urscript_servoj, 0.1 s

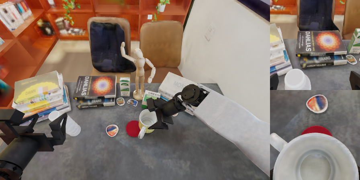R joints -20 -38 45 85 0 -9 64, 496 -99 108, -7 68 -73, 100 9 -1, 79. L joints -31 4 2 -127 5 27 0, 446 227 259, 93 -4 -36, -4 -100 2, 89. Camera 286 -26 606, 60 -3 -80, -3 -100 1
servoj([-0.3564, -0.6593, 0.7817, 1.4822, 0.0036, -0.1487, 1.1111]) # right
rq_move(31) # right
servoj([-0.5438, 0.0701, 0.0325, -2.2086, 0.0923, 0.4666, 0.0053]) # left
rq_move(3) # left

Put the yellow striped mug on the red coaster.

servoj([-0.3898, -0.6335, 0.8115, 1.4463, 0.0233, -0.1040, 1.1536]) # right
rq_move(148) # right
servoj([-0.5412, 0.0719, 0.0367, -2.2113, 0.0954, 0.4722, 0.0078]) # left
